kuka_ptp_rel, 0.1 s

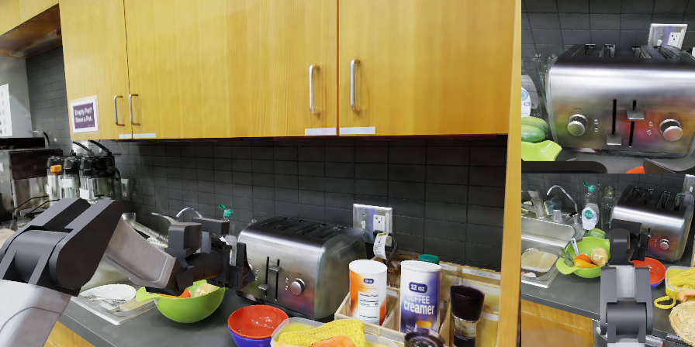R joints 18 126 85 32 18 2, 611 150 137, 99 1 -15, 1 -100 1, 74. Camera 0 -399 477, 78 61 -11, 61 -79 -3

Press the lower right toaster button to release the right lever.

PTP_REL {A1 0.00, A2 -0.02, A3 -0.03, A4 0.06, A5 0.00, A6 0.00}
GRIP(73.8)
